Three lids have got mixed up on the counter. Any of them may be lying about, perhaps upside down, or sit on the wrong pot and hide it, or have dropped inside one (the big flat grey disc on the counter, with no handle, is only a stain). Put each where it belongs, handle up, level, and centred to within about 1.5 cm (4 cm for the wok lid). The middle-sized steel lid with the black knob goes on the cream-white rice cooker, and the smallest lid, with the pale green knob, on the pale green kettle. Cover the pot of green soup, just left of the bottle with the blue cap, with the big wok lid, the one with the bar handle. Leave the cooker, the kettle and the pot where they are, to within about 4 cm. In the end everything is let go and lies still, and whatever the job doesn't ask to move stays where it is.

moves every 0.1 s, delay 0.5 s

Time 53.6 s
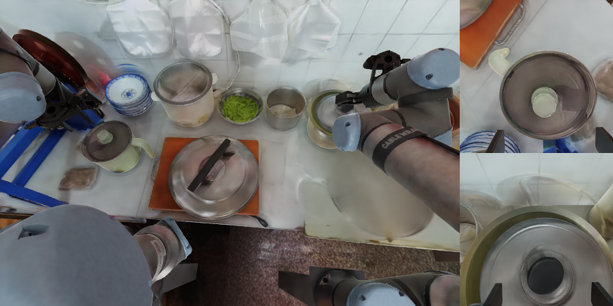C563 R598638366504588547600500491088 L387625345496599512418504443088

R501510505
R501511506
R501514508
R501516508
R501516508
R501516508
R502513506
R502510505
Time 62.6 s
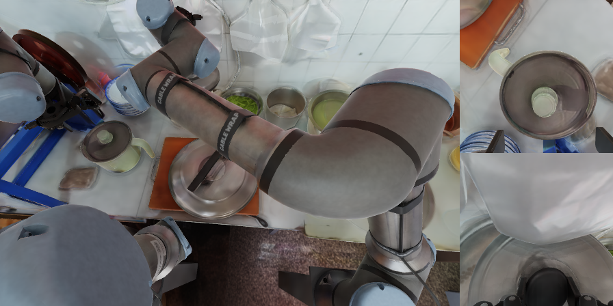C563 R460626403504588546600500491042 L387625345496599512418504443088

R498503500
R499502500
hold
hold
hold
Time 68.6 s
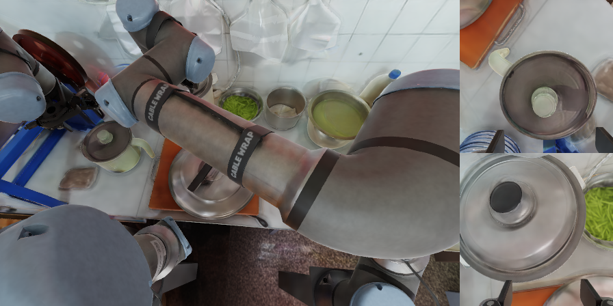C563 R458624373501596529597507476070 L387625345496599512418504443088

R542521421486514500500
R529515445490510500500
R518510467494506500500
R510506482496503499500
R505503491
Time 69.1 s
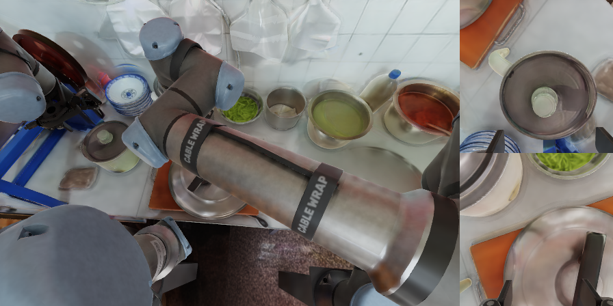C563 R471632338500600509590504457070 L387625345496599512418504443088

R503502495
R502501497
R501501499
hold
hold
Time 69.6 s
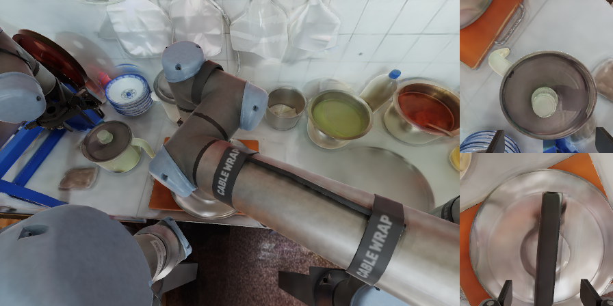C563 R478635325500600501586500450070 L387625345496599512418504443088

hold
hold
R498520500501502501500
R498557498501507501500
R499575496500510500500
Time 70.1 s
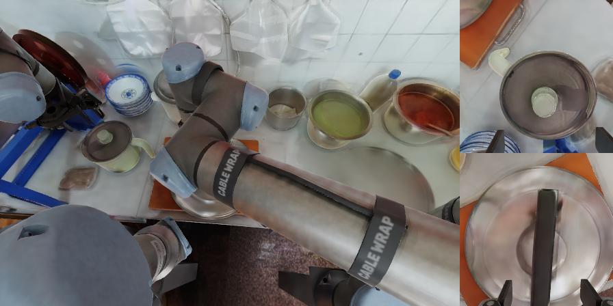C563 R478635324501600500586499450070 L387625345496599512418504443088

R500567496500509500500
R501548496500506500500
R501527497500504500500
R500514498
R500507499
R500503499
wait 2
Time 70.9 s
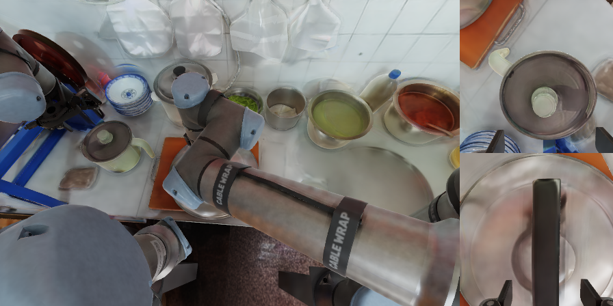C563 R478652324500600500582500443070 L387625345496599512418504443088

hold
hold
hold
R500505501
R500511501
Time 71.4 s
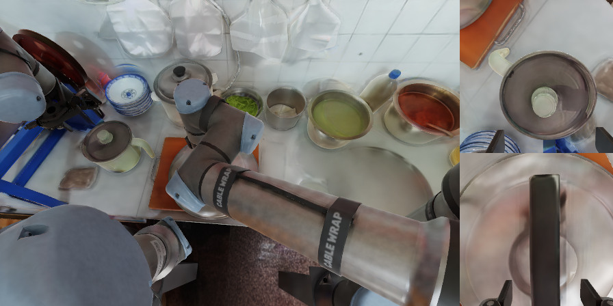C563 R478655323500600500582500442070 L387625345496599512418504443088

R500513501
R500517500
R500519500
R500519500
R500518500
R500515500
R500512500
R500508500500499500460
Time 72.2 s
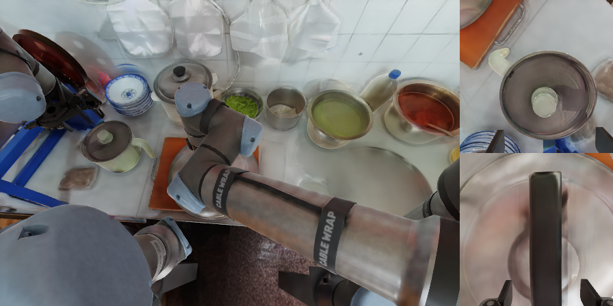C563 R478657323500600500582500442070 L387625345496599512418504443088

R500505500500499500460
R500503500500500500460
hold
R500501500500500500460
R500501500500500500460
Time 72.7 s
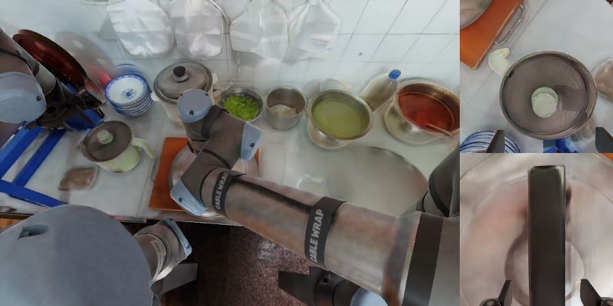C563 R478662323500600500582500442070 L387625345496599512418504443088

R500500500500500500468
R500500500500500500468
R500500500500500500468
hold
hold
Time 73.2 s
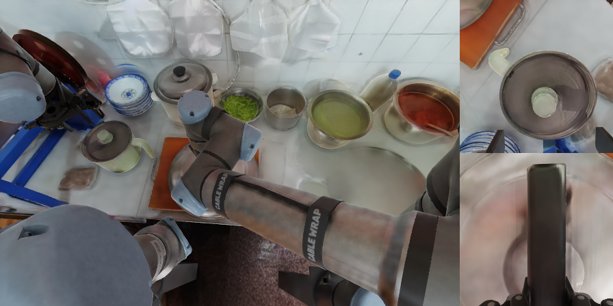C563 R478663323500600500582500442033 L387625345496599512418504443088

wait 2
R501491501
R502483501
R508466503
R513449506
R520439510
R526433512
R531432514
R534432515
R527447512
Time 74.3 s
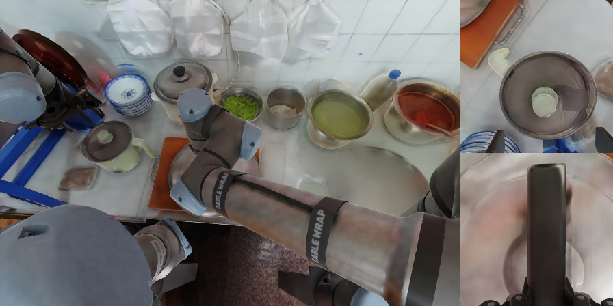C563 R479660323501600500582499443033 L387625345496599512418504443088

R519463509
R512477506
R506487503
R503492502
R501495501
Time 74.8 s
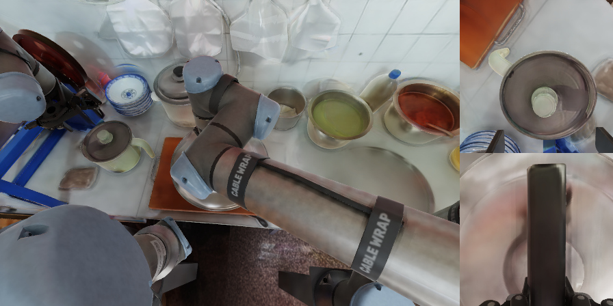C563 R487640327500600500582499443033 L387625345496599512418504443088

R500498501
hold
hold
R499502500
R499502500
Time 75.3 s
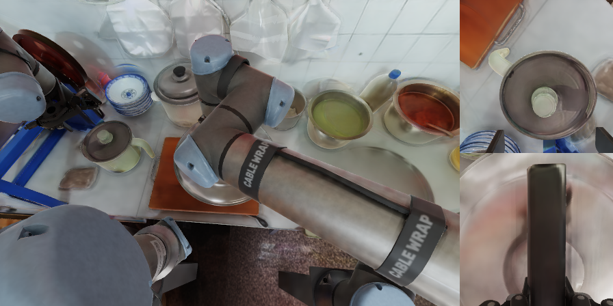C563 R490634328500600500582500442033 L387625345496599512418504443088

R504502505
R520502520
R544501541
R574500564
R606498583
R592498568
R615498574
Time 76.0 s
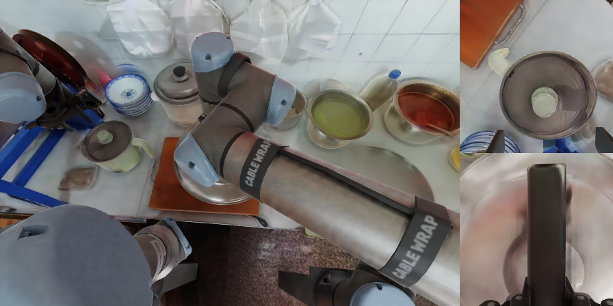C563 R491634329500600500582500442033 L387625345496599512418504443088

R588499552
R615499557
R640499557
R618499545
R638499541
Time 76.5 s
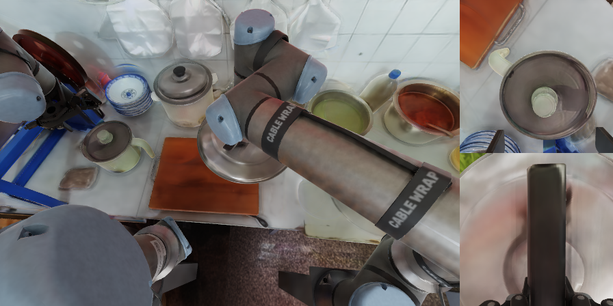C563 R515633348500600500582500442033 L387625345496599512418504443088

R602499527
R617499523
R622499517
R621499511
R602500506
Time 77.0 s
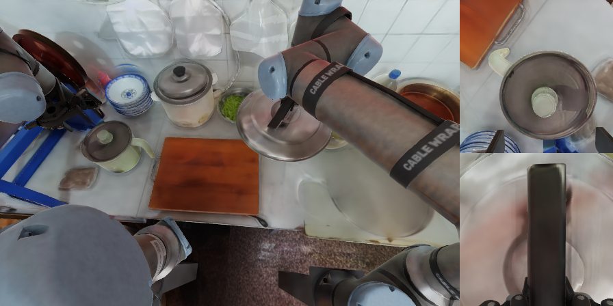C563 R551633364500600500582500442033 L387625345496599512418504443088

R571500502
R543500500
R522500499
R511500499
R504501500
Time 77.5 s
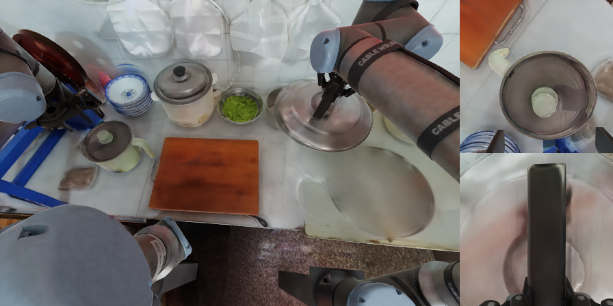C563 R586633370500600500582500442033 L387625345496599512418504443088

hold
R497501500
R496500500
R496500500
R496504500
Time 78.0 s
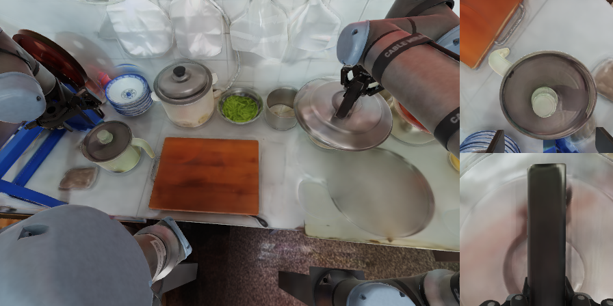C563 R597633369500600500582500442033 L387625345496599512418504443088

R497507500
R498510500
R499513500
R500512500
R500511500
R501509500
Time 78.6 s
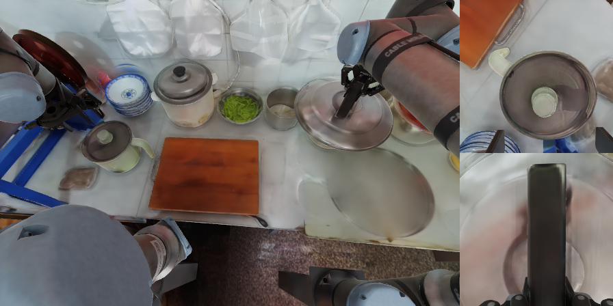C563 R597633370500600500582500442033 L387625345496599512418504443088

R501507500
R501505499
R501504499
R501502499500500500538
R501502500500500500538
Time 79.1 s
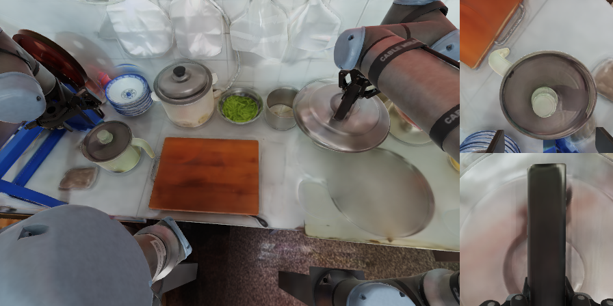C563 R596636370500600500582500442033 L387625345496599512418504443088

R501501500500500500538
R501501500500500500538
R501501500500500500531
R501501499500500500514
hold
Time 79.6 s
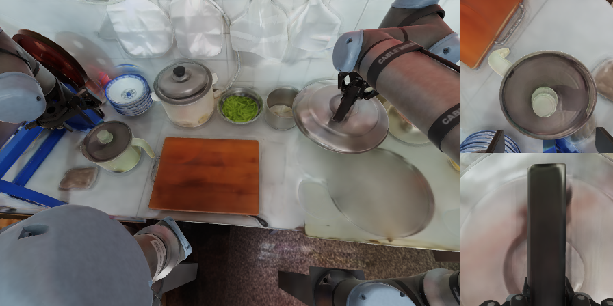C563 R596637370500600500582500442033 L387625345496599512418504443088

hold
hold
hold
hold
hold
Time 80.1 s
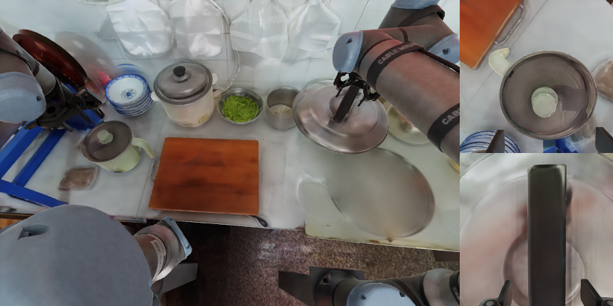C563 R596637370500600500582500442071 L387625345496599512418504443088

hold
R499490501
R499481501
R499462501500500500518
R500446501500500500518
R500434500500500500518
R500426500500500500518
R500441500500500500505
R500459500
R500476500
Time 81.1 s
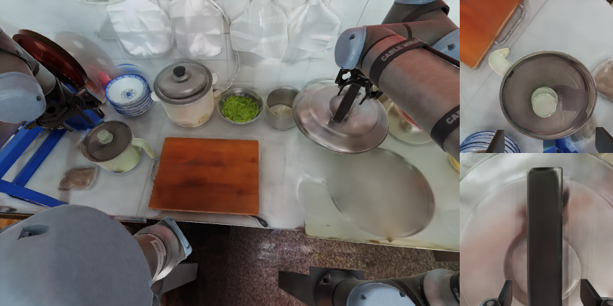C563 R597634369500600500582500442070 L387625345496599512418504443088

R500487500
R500493500
R500496500
hold
hold
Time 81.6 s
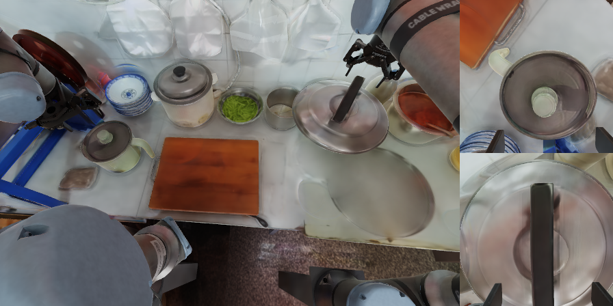C563 R597615370500600500582500442088 L387625345496599512418504443088

hold
hold
hold
hold
hold
